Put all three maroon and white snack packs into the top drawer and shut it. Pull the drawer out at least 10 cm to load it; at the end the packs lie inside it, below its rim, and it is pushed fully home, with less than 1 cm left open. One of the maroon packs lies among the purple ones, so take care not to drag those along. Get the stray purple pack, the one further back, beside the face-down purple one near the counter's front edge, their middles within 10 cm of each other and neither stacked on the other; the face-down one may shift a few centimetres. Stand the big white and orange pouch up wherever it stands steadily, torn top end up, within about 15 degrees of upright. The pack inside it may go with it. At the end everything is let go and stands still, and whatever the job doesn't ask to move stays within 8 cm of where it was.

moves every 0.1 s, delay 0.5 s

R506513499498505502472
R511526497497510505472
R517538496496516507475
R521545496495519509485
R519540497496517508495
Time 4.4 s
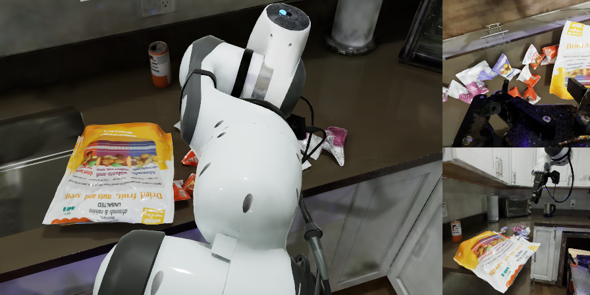C550 R512700423480597515402482488088e502615297

R519539498495517507500
R519540498495518507500
R517535499496517507500
R519538498496518507500
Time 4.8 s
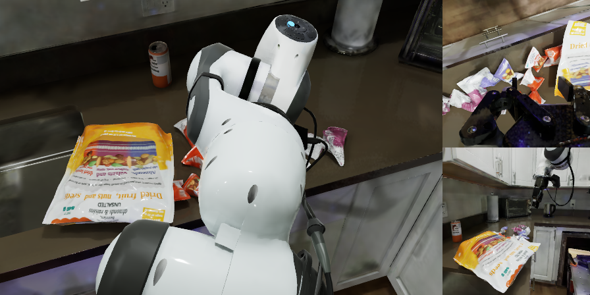C550 R514707422477596514403478496063e503614299

R520539498495519508500
R518535498496517507500
R520538497495517507500
R520540498495517507500
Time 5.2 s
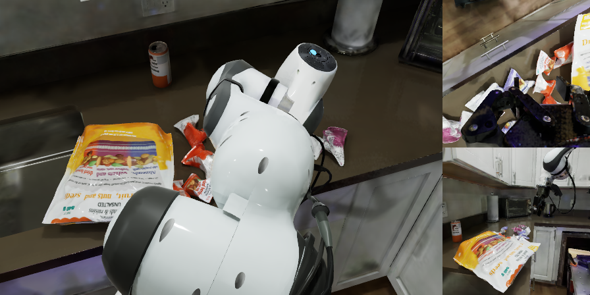C550 R519719421472595513405470513060e503612306

R518537499496514506500
R518540499496514506500
R519542500495515506500
R518537501496514505500
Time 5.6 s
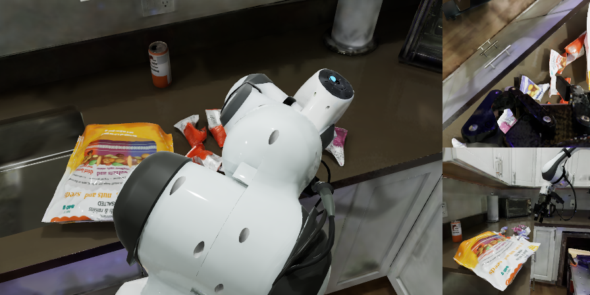C550 R524730419467593514412464530060e504610314

R519540501495514505500
R519542503495515506500
R518538504496513505500
R517542503495513505500
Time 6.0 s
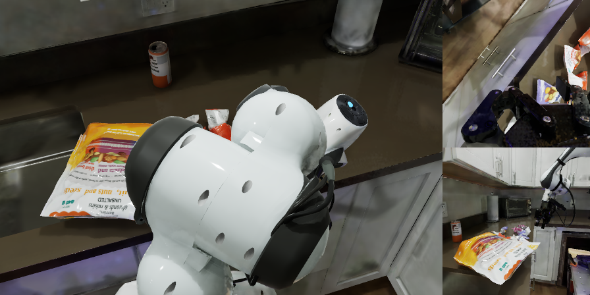C550 R528741417462591515421459546060e505609325

R515544503494514506500
R512538503495512506500
R511541503495513506500
R509541504495513507500
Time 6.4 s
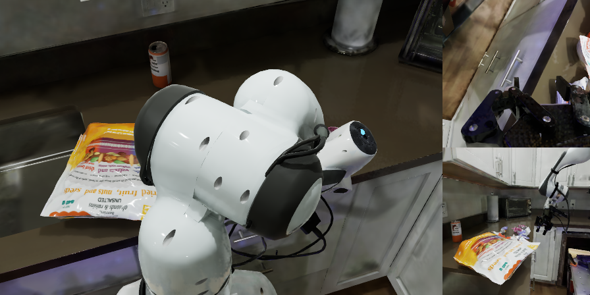C550 R531752416458589519433456560060e505610339

R507539504496512507500
R506529504497508505500
R505524505498507505500
R504520507499507505500
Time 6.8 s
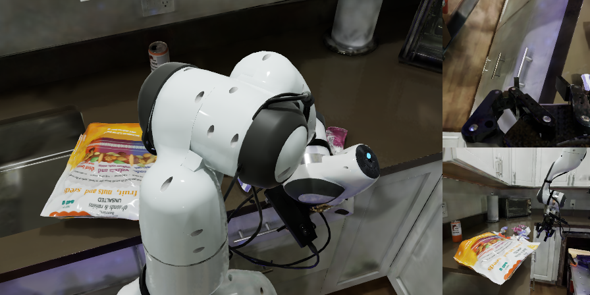C550 R534764415456587521445456571060e504614356

R503517508500507505500
R503516507501506504500
R503514506501505504500
R502512506501505503500
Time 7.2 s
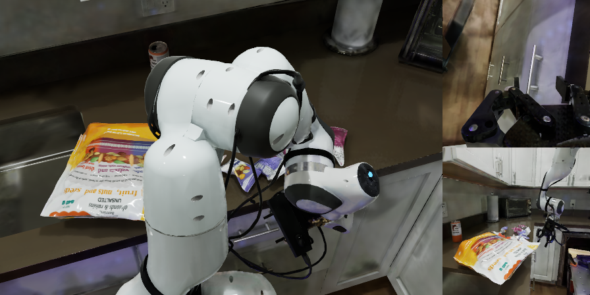C550 R534774414454586521456457579060e503620369

R502511506501504503500
R502510506501504503500
R502510506501504503500
R502507506501503503500
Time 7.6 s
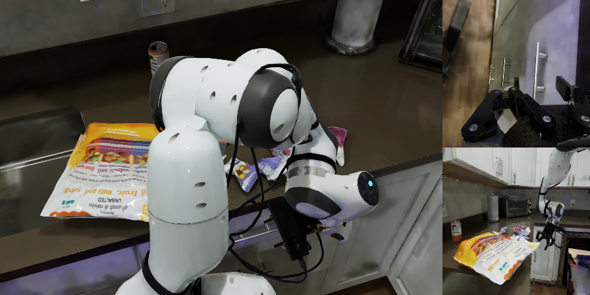C550 R534780414453585522463458583060e504624375

R503504507502502503500
R503501507502502502500
R503500507502501502500
R502499507502501502500
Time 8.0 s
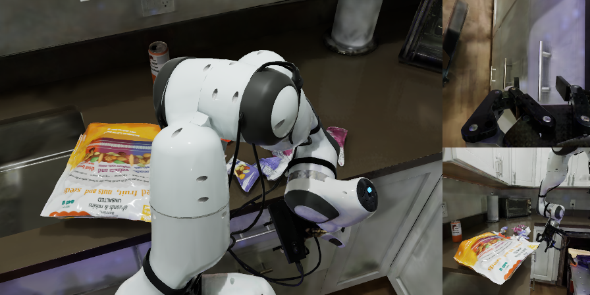C550 R534783414452585523467458585060e505627378

R502499507502501502500
R502500505
R502500503
hold
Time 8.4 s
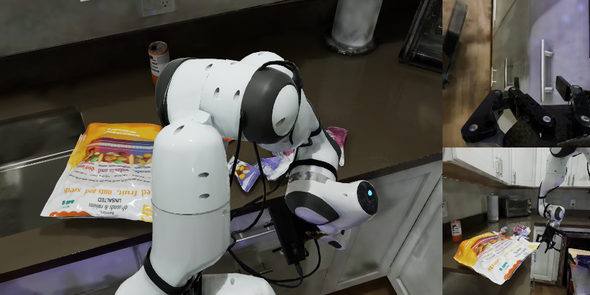C550 R534785414452584523469459585060e505628380

hold
hold
hold
hold
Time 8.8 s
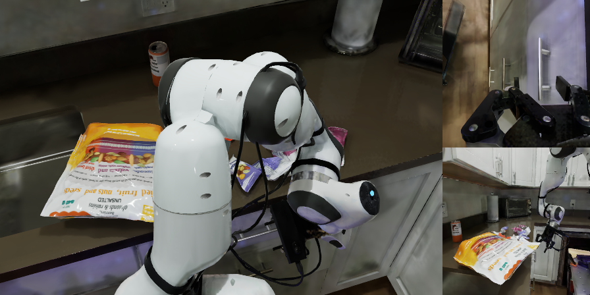C550 R535784415451583525470457585060e506629380

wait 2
R496507500
R492514500500501500500
R489521500
R488525498499501499500
R489527498499502499500
R491527498
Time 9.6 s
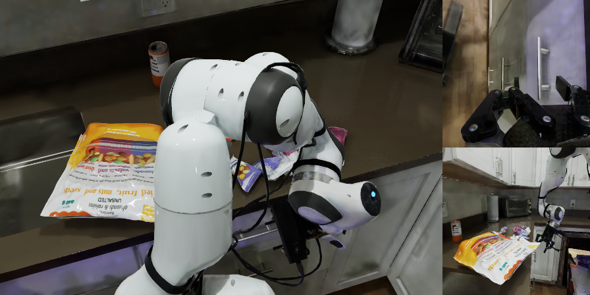C550 R535784415450583525470456585060e507629381

R497520498
R502513498
R507506494
R509502491
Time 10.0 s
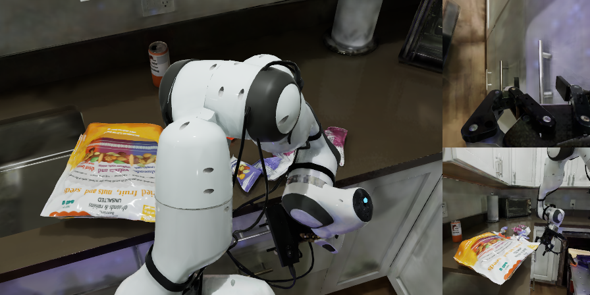C550 R530789416450582527472455585060e506632384

R509500485
R509500480
R510500469
R511499459
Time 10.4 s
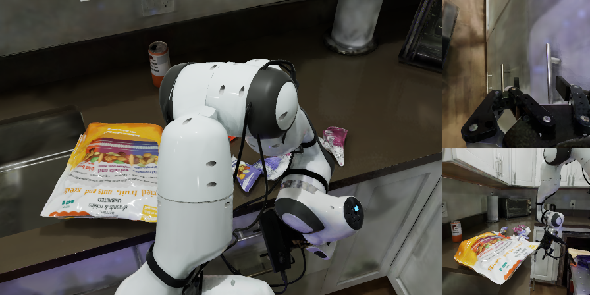C550 R528795416450582527473456585060e506636387

R513498452
R513496448
R508481461
R503466475
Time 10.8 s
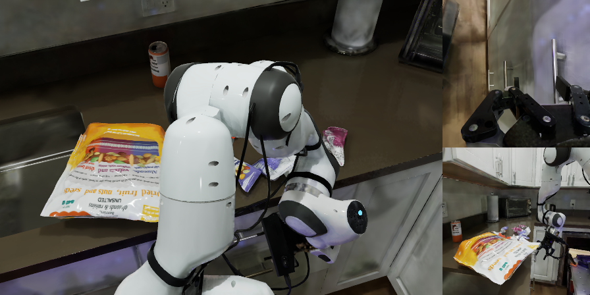C550 R530796413451582527473455585060e508636387

R505449494
R509436506
R516430514
R520430517
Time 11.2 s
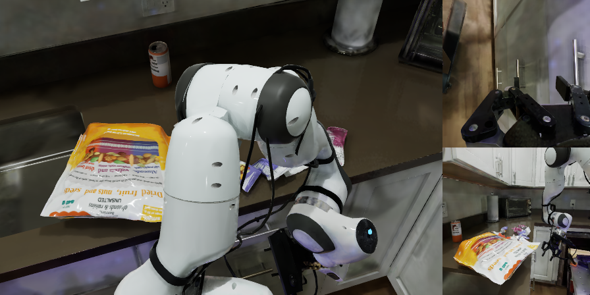C550 R535797402452584527473456586060e511635386

R522433518501502502500
R524437519500502502500
R515455513499502503500
R504471507499502503500
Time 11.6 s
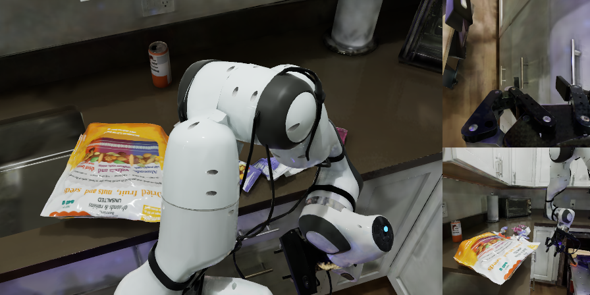C550 R541787399452584525470458585060e512629379

R495486501498501503500
R491493498497501503500
R491495497497500502500
R491495497497500502500
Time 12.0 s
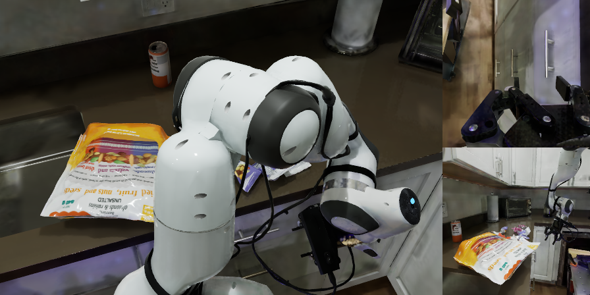C550 R551770404453584527470456585060e511621367

R492495498
R494495499
R496495499
R498496498
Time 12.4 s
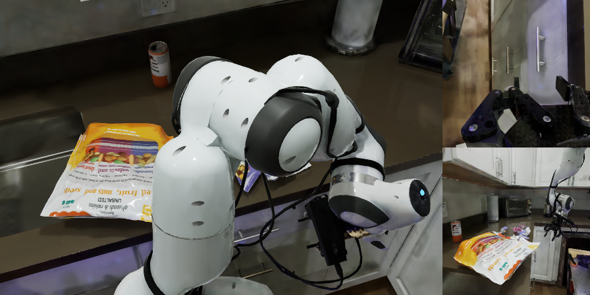C550 R553766406453583528471455585060e511619364

R499498498
hold
hold
hold
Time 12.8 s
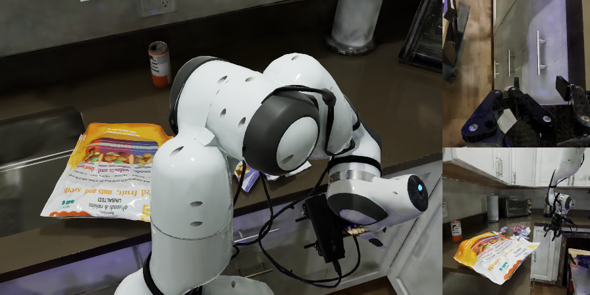C550 R551766406452584526472457586060e510618364

hold
hold
R493512505
R486522509
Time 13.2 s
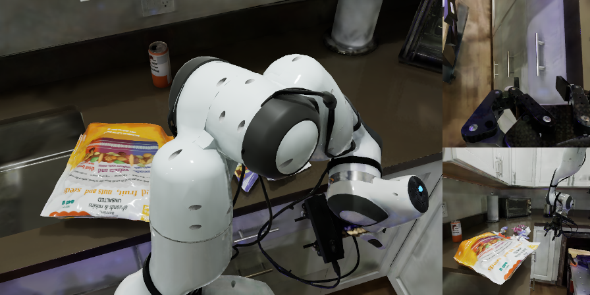C550 R551765405451583527472456586060e510618362

R478534514
R478542514
R481545512
R490537506499499497500
R494533505499499497500
R497529507
R497526509
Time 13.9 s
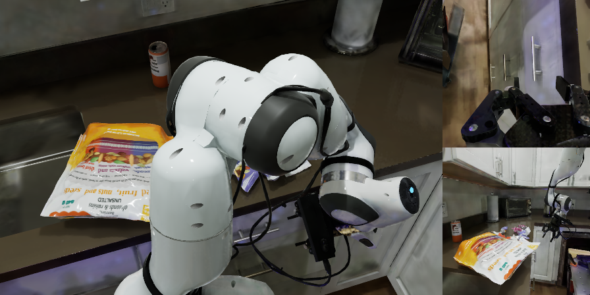C550 R545767409450582528474455585060e509619364

R498525509
R500523508
R501522507
R502521506
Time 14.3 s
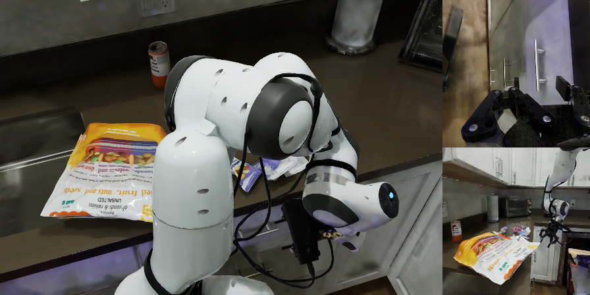C550 R539775410450582527474456586060e509623371

R502521506
R502521506
R503520506
R504518505
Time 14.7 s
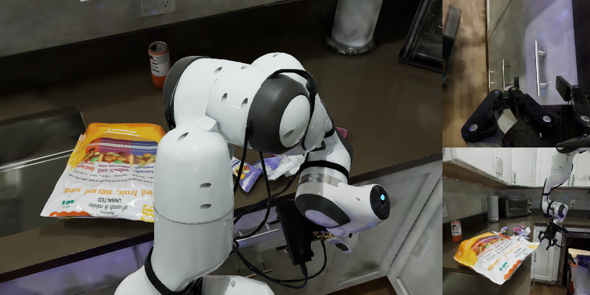C550 R536779412449582527474456586060e508625374

R505516504
R506514503
R506513503
R505511502
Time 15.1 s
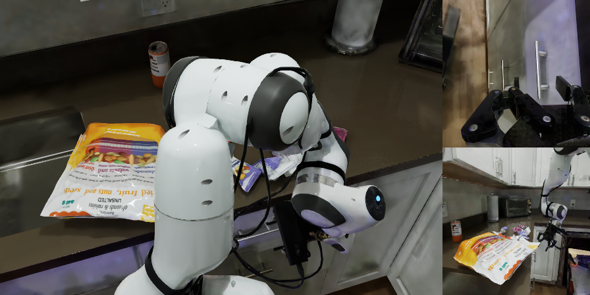C550 R535781413450582527474456586060e508626376

R504509501
R503505500
R502501500
hold
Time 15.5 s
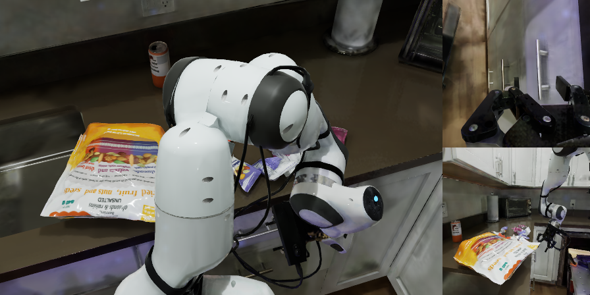C550 R535783414450582527473456586060e508627378

R500497500
R500497500
R500497500
R499497500
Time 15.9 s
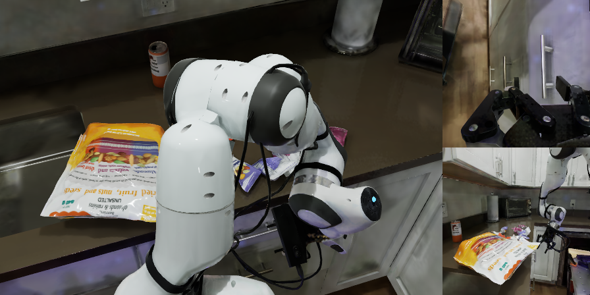C550 R536786414452583526472457586060e508629380

R499497500
R498497501
R498497501
R498497501
R498497500
R499498500
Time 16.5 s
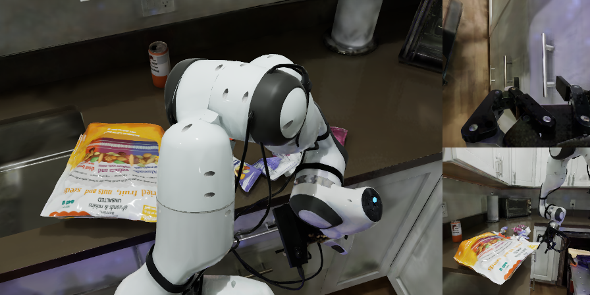C550 R537786414452584526472457586060e508630381

R499498499
R498499498
R498500498
R498500498
R499500498
hold
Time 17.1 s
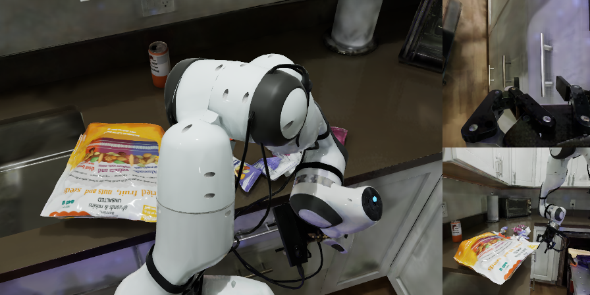C550 R537786415452583527472456585060e508629380

hold
hold
hold
R494508502
R488517504
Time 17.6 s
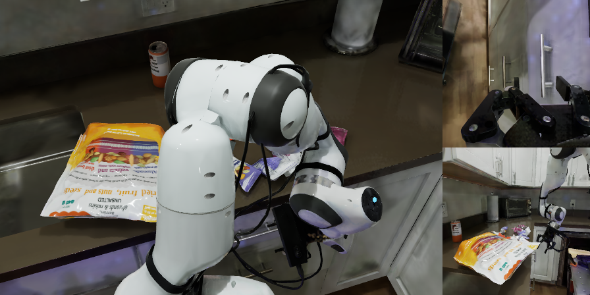C550 R536785414451583527472456586060e508629380

R482525506
R481532506
R482537505
R484540504
R492532504
R499525504
R507517499
R510513495
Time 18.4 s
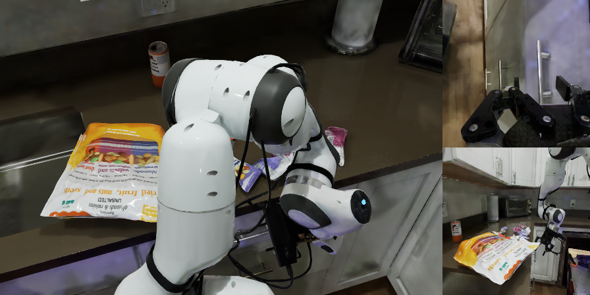C550 R530789416451582528473455585060e507631382

R512511489
R513511484
R515510472
R517509462
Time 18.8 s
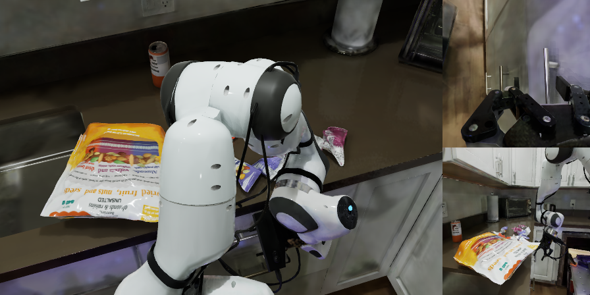C550 R525795416450582527473456586060e507634386

R519509453
R519508449
R513492464
R508477479
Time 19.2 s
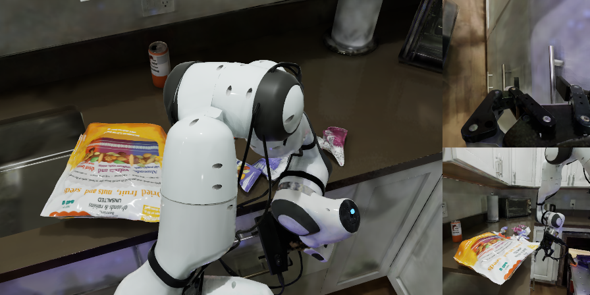C550 R527796414451583528473455585060e508635386

R511459498
R515446510
R523440518
R528439521
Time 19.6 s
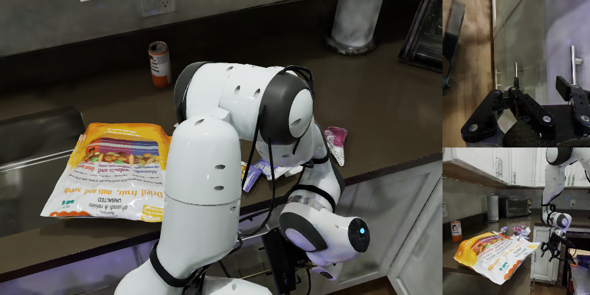C550 R531797402452584527473456586060e511634384

R530441521500503502500
R532444522500502502500
R523461517499502502500
R512478512
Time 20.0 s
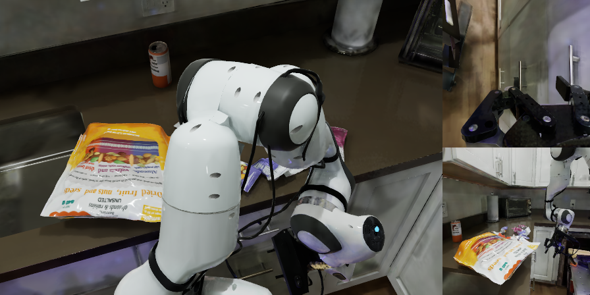C550 R537788400452584526470457585060e512628378

R502492506497501502500
R499499502496500502500
R499501501496500502500
R499501501497500502500
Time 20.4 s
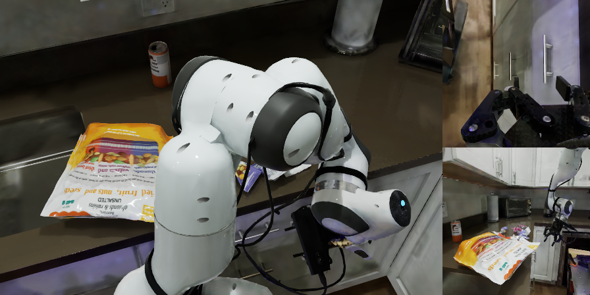C550 R547771405453584528471455585060e511620366

R501501501497500502500
R502502501
R503503500
R503503500
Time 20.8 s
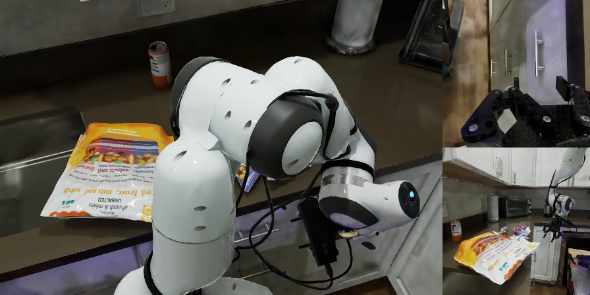C550 R548767407453583529472455585060e511618362

R502503499
hold
hold
hold
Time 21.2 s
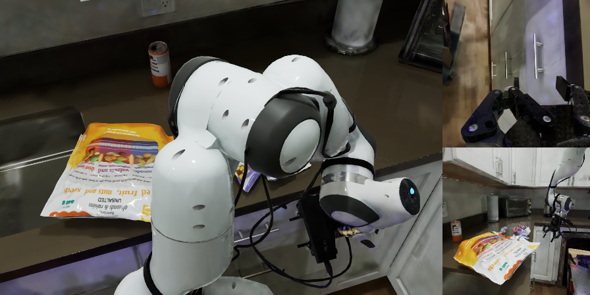C550 R548767407451583528473456586060e510618363

R499498501
R499498501
R490510505
R481521509
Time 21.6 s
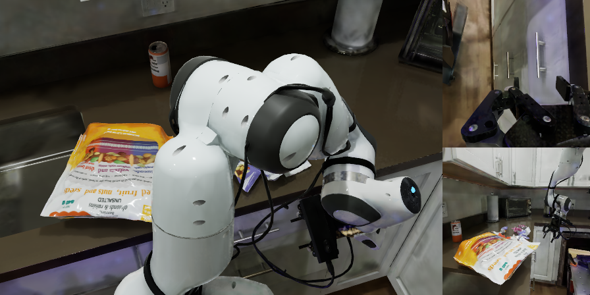C550 R549768407451583526473457586060e510619365

R482521508
R477530507
R476536507
R479535507501499497500
R478539507501499496500
R477541507500499496500
R482536506500499496500
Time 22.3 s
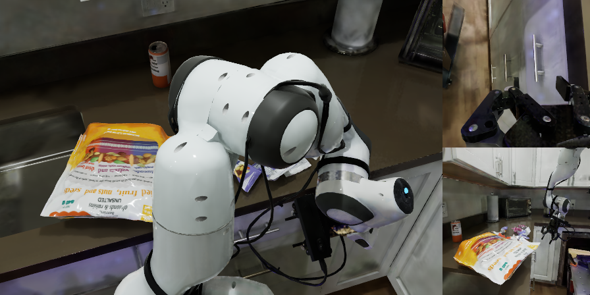C550 R545771409450582527475456586060e510621368

R485534505500499496500
R488532506500499496500
R494525504501499496500
R495524504501499497500
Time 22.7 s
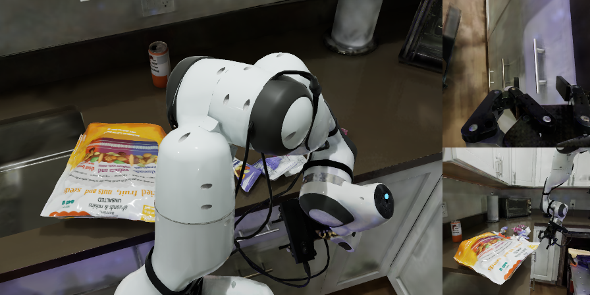C550 R537779413449582527475456586060e509625375

R496523503501499497500
R496522504501500497500
R497518502500500497500
R498517501500500497500
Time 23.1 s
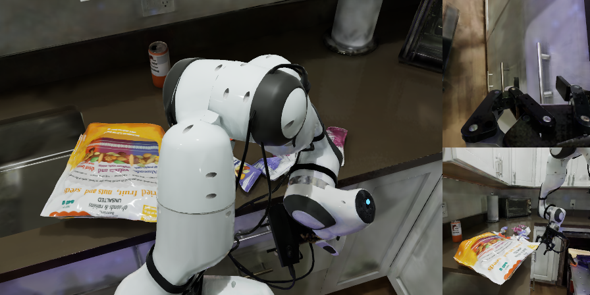C550 R531787415449582527475456586060e508630381

R499515501501500496500
R498515501501500496500
R498515501501499496500
R498516501500499496500
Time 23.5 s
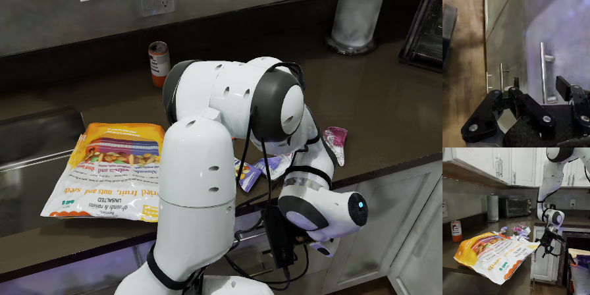C550 R529792416449582527474456586060e507633385

R498515501500499496500
R500513499500500497500
R501511498500500497500
R502509498501500497500
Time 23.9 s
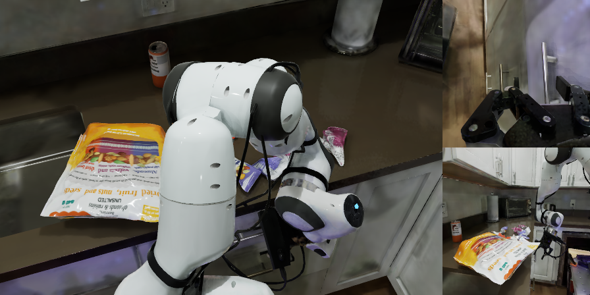C550 R527794417449582527475456586060e507635387

R502507498501500497500
R502507498501500497500
R501506498501500497500
R501506498
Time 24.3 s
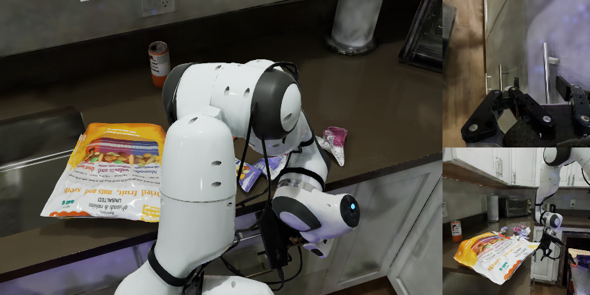C550 R526796418449582526474456586060e507637388

R501504497
R501502498
R502499498
R501498499
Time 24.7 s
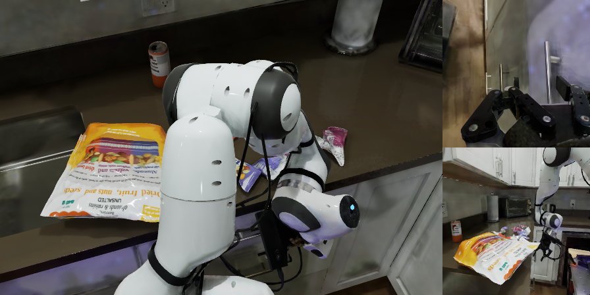C550 R526797418450582527474456586060e507637388

R500498500
R499498500
R498498500
R498498500
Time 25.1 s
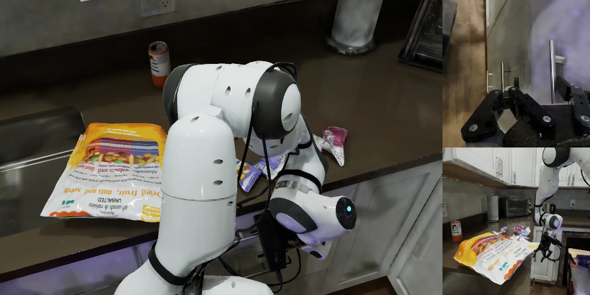C550 R526799418451583527473457586060e507638389

R499498500
R499498500
R499498500
R501498495
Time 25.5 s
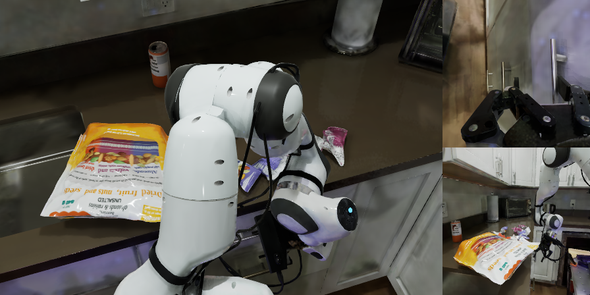C550 R527799417451583527473456586060e508638389

R503499490
R505499482
R508499476
R512499464
R515499455
R517498447
R518498444
R514498455
R509498469
